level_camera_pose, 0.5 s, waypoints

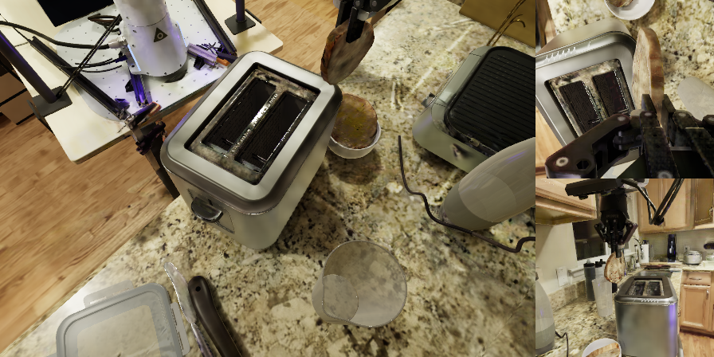R 92 226 309, -1 99 -14, 66 -10 -74, 12. Camera 549, 0 89 46, 100 0 0
R523557327499599486566490426012

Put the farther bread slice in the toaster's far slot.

R503559316506599488586489451011
